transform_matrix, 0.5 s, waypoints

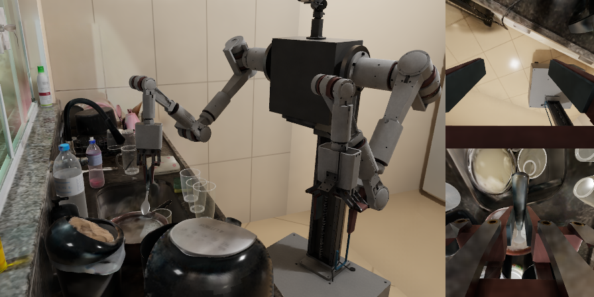R 625 -232 189, 10 4 -99, -77 63 -5, 13. L 523 415 258, -1 3 -100, 1 -100 -3, 78. Base. Head -34 49. Camera 1233 818 730, -63 -70 -34, -74 67 0
right matrix: -0.624 -0.775 0.100 0.625 -0.776 0.630 0.038 -0.232 -0.092 -0.054 -0.994 0.189; gripper: 0.013
left matrix: 1.000 0.012 -0.013 0.523 0.013 -1.000 0.027 0.415 -0.013 -0.027 -1.000 0.258; gripper: 0.078
base: 0.000 0.000 0.000
head: -0.600 0.849

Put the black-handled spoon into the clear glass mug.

right matrix: -0.214 -0.975 0.054 0.576 -0.966 0.203 -0.160 -0.307 0.145 -0.086 -0.986 0.194; gripper: 0.000
left matrix: 1.000 0.012 -0.012 0.524 0.013 -1.000 0.026 0.415 -0.012 -0.026 -1.000 0.258
